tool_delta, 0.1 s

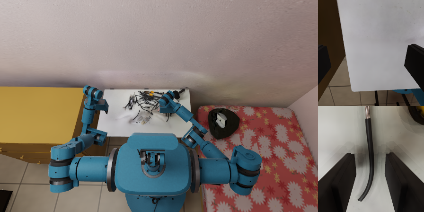R 85 1253 621, 1 100 0, 100 -1 0, 28. L -425 1166 598, 1 100 1, 100 -1 -4, 72. Camera 1274, 1 87 49, 100 -1 0

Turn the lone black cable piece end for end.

R499499504500499500499 L501498499500500500500
